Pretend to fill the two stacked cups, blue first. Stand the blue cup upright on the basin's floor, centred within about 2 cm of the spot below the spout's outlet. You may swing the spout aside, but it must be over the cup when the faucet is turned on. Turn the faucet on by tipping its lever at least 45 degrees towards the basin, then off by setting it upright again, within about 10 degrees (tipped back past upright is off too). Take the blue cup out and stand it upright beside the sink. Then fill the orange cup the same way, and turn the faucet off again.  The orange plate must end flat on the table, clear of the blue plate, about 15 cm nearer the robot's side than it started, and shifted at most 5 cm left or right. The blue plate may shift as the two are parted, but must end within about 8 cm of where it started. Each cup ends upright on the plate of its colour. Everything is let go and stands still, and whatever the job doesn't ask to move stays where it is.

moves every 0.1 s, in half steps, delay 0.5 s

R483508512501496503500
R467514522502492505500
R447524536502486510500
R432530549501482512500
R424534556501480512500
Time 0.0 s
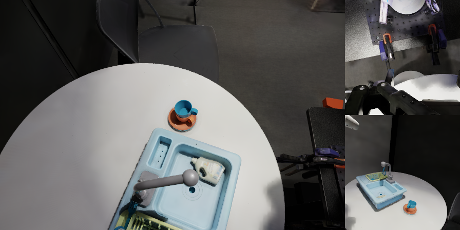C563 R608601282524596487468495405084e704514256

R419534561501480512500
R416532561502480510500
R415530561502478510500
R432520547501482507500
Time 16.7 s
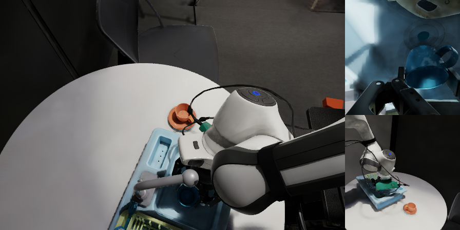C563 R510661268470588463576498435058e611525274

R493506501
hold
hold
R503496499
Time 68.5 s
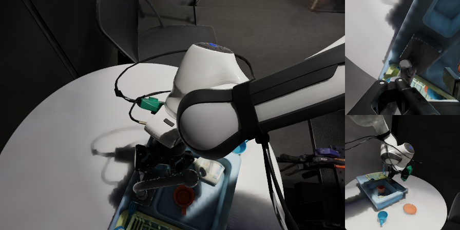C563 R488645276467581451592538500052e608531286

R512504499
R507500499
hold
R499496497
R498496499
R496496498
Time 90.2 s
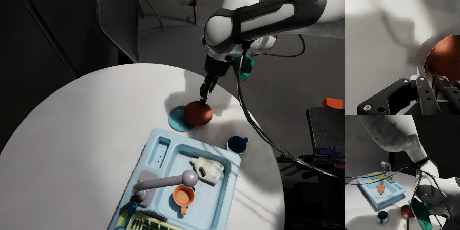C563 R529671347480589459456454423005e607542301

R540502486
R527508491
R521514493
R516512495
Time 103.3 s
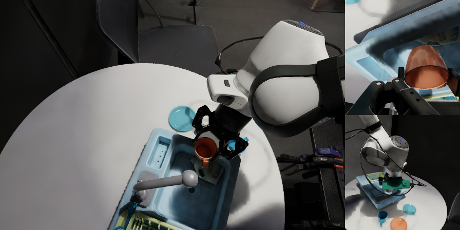C563 R521643296463587467568502427058e628514278

R554520553497496496490
R551530554
R555542560497496496490
R544534546497496496490
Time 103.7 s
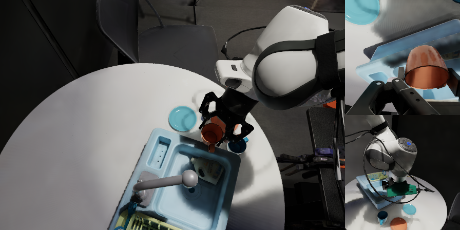C563 R527644306463587468568502427058e629514281

R543540548496496498490
R541542549
R542548556
R529538545494498499490
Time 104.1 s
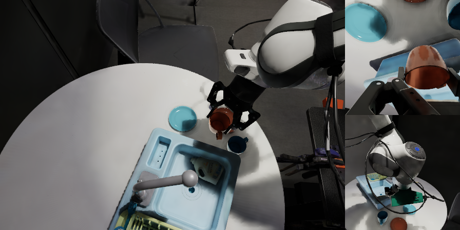C563 R533647316463587468568502427058e630514284

R522548537494498499490
R511552528494498499490
R507556521
R506554519
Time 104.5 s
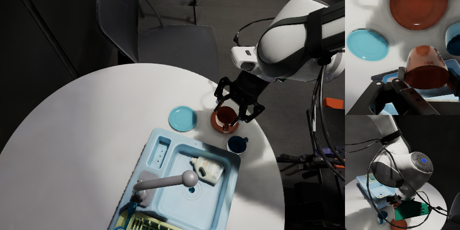C563 R540653324464588469569502428058e628516288

R505546518
R501538516
R497530512
R496524509
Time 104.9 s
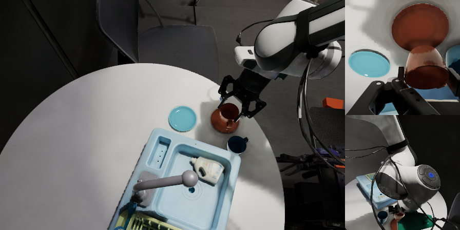C563 R544660330465588468569501428058e626519293

R495522506
R496520505
R494520504
R494520504
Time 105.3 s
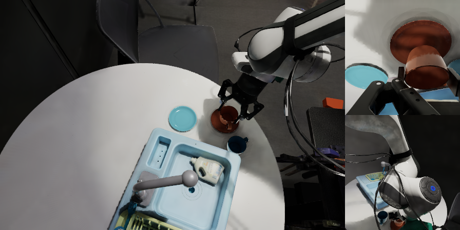C563 R546667331466588467570500428058e623523297

R494514504
R495510502
R493504501
R495504502
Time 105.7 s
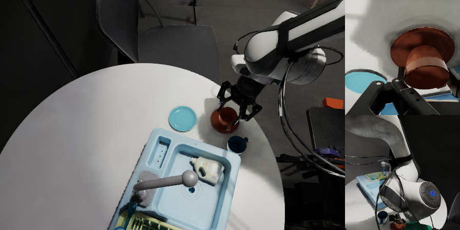C563 R546671332466588467570500428058e621525298

R496504500
R496504500
R496504500
hold
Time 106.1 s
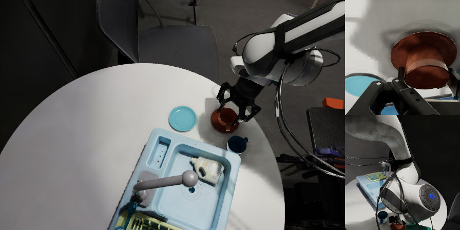C563 R546672332466588467570500428058e620526299

hold
hold
hold
hold
hold
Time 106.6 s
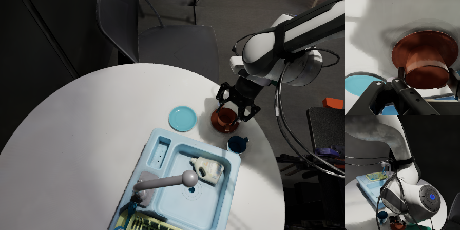C563 R545672332465587466570500428058e621526300

R502502501500500500519
R502502501500500500519
R502502501500500500519
R500500500500500500512
R497494501
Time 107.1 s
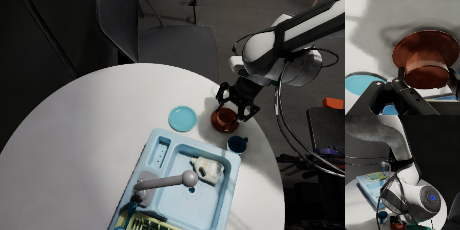C563 R545672332465587466569500428058e621527300

R497488501
R498488499
R499490497
R502492496
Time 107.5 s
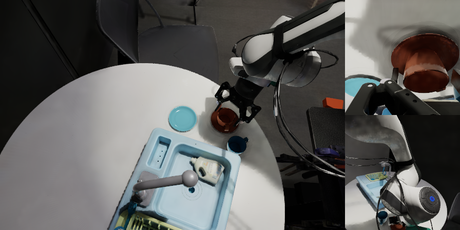C563 R545674332465587466570500428074e620527300

R502492496
R502492496
R504494495
R504496495
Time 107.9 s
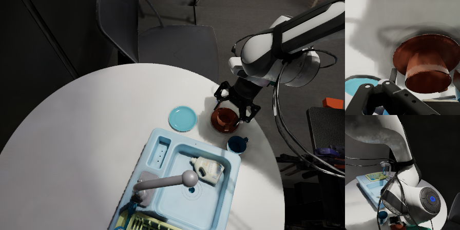C563 R545674333465587466570500428076e620527301

R513480500
R522462506
R533442492498490499500
R544428475498480499500
R547438445499466497500
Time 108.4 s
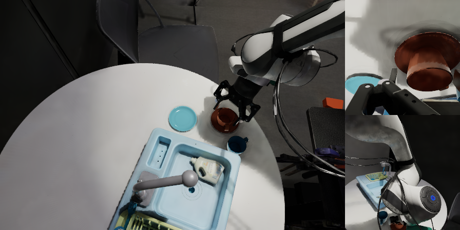C563 R544673333465587467570501428076e621527300

R545452426500460496500
R541470426502462496500
R533488429502464496500
R526498437502468496500
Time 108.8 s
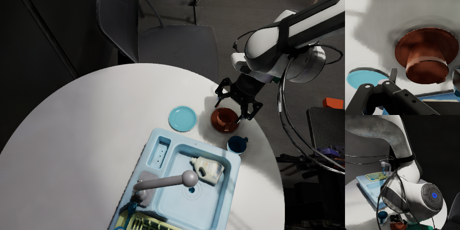C563 R545669333464587466571501429076e623524299

R522502446502470496500
R518504458502474496500
R517502466502478496500
R512500479501484498500
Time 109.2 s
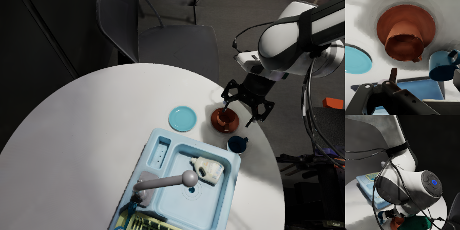C563 R550661324470587460581501441076e628519294

R511504483501484498500
R509508487501484498500
R507512486502484496500
R505516485502484496500
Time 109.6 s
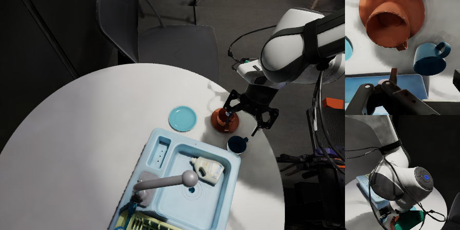C563 R552661317476587457588501452076e629518292

R503518484502484496500
R503516488502488496500
R504516493501490498500
R504514497501492498500
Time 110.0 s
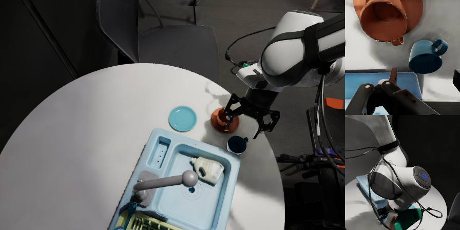C563 R553661314478587456590501457076e628517291

R504514502500494496500
R504512502
R502512501
R501510503
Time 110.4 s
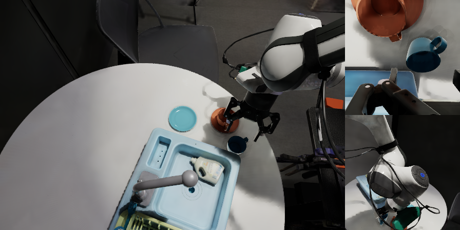C563 R553662312480587455592501461076e628517291

R496508503
R496504505
R496502505
R496500505
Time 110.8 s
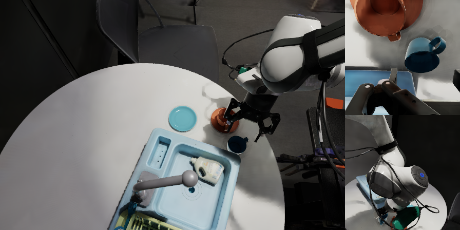C563 R553662312481587455593501463076e628518291

hold
hold
hold
hold
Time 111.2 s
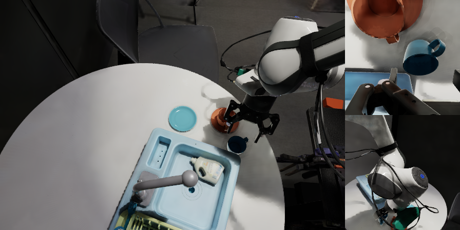C563 R553664311483587455594500465076e627518291

hold
R500514491
R496524485
R494532481
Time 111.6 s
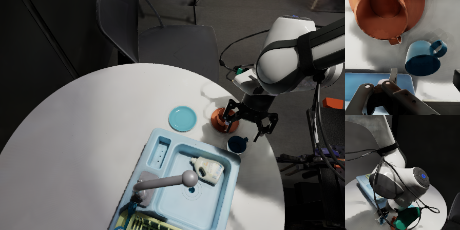C563 R553664312483587455593500464076e626519292

R491536482
R486532487
R485528490502504505500
R482524491504504506500
R481522493503504508500
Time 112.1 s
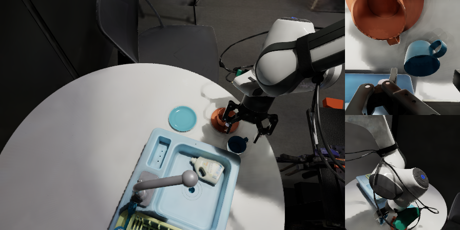C563 R553665311484587454593499464076e626519292

R482522491503502508500
R484520492503502508500
R485514495503500508500
R486510497503500508500
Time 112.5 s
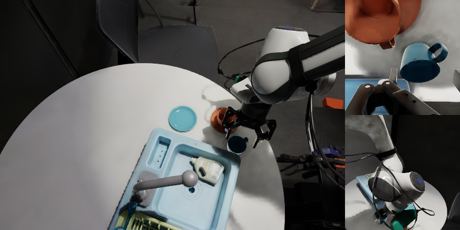C563 R553669309485587454593497465076e623521293

R487506500503500508500
R487504500503500508500
R488504501503500508500
R488504501503500508500
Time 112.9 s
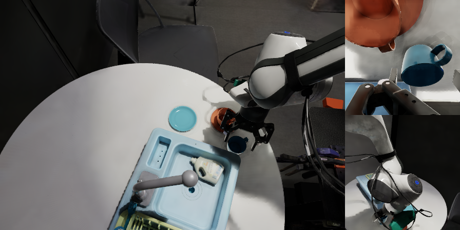C563 R553672307485588454593497463076e622522293

R491504500502500505500
R496502500
hold
hold
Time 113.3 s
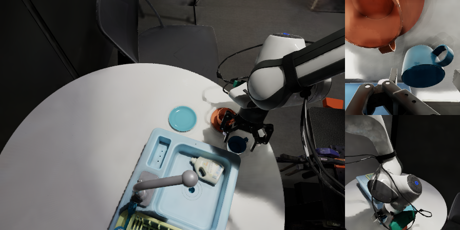C563 R552672307485588454593497464076e621523293

hold
hold
hold
hold
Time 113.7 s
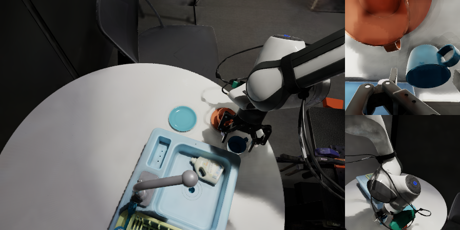C563 R551673307483588455593500464076e621523293

hold
hold
hold
R503500499500500500460
